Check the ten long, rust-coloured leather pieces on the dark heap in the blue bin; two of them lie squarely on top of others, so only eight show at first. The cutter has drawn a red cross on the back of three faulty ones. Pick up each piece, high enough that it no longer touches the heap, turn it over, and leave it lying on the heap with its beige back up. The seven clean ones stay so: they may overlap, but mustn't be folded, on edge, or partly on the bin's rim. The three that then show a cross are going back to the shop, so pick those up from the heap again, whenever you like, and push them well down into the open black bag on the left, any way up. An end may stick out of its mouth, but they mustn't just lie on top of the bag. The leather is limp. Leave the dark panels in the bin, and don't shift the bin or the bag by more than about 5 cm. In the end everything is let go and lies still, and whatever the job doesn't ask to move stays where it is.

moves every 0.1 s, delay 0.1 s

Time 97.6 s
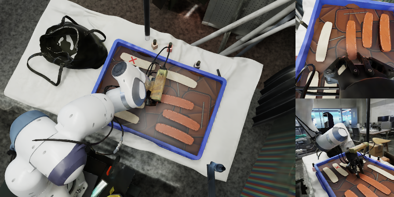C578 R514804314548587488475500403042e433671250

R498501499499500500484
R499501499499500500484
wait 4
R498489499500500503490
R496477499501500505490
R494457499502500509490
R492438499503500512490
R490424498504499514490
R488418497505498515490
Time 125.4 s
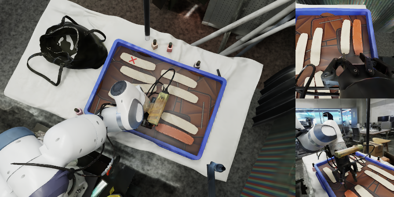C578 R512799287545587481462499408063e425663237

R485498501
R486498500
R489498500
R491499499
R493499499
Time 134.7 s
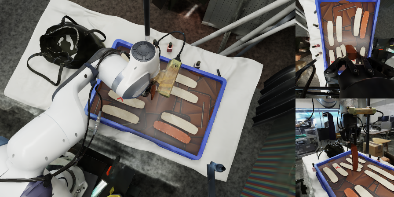C578 R501756315506600498463501407041e417660232

R502502507
R502502504
hold
hold
R499498498
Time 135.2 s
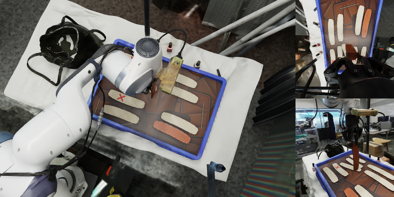C578 R501757318504600498464500407041e419661234

R499498498
R499499498
R499499497
R499499497
R499499497
R499499497
R499499497
R501511496502501503490
R504524495503501507490
R512536492504500510490
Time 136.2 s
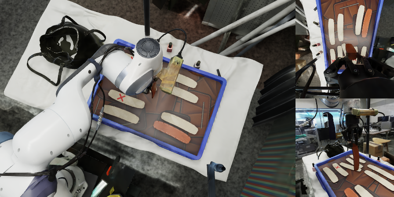C578 R501757318502600499464500407041e419662235

R522544492505500511490
R527546493505500511490
R535544494504500510490
R540540494504500510490
R542536495504500509490
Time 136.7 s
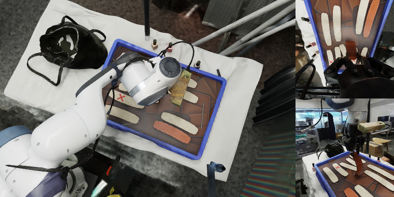C578 R506769312487599505464500407041e426664238

R544532494504500510490
R546530493503500510490
R545528494503500510490
R546528494503500510490
R547529493503499510490
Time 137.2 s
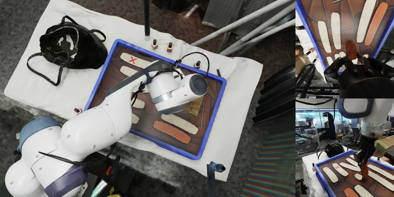C578 R518778307477597510463501407041e437670243

R546529494503499510490
R547531493503499509490
R547533493503500509490
R545533494502500508490
R539531496502500507490
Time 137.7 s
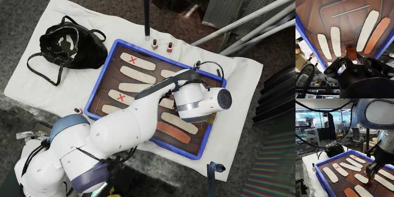C578 R533787301465593514463501407041e453682247

R534528499501500505490
R524522503501500503490
R516516505
R509511506500500501521
R506507506500500501522
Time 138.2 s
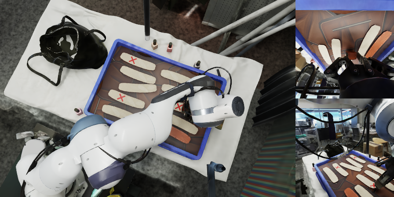C578 R542793299461591515463500407041e462692248

R505506505500500501521
R504507503500500501513
R504508502
R503509501
R503507501
